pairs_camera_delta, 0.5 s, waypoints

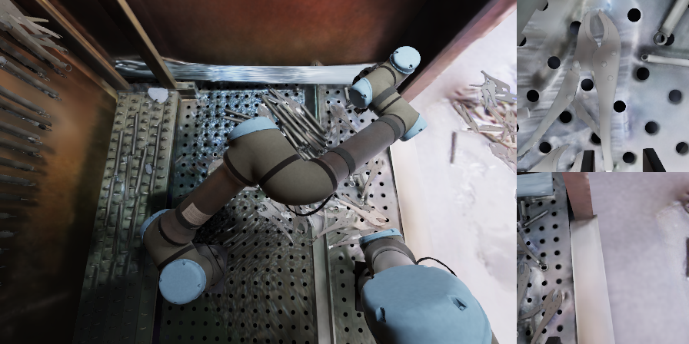R 676 -35 429, 10 -25 96, 99 8 -8, 87. L 430 -253 902, 7 17 98, 81 -59 5, 36. Camera 985, -4 -24 -97

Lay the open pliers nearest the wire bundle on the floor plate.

L: position x=-14 y=-4 z=+85 rotation rx=+0.7 ry=-0.6 rz=+0.3 grip=-1
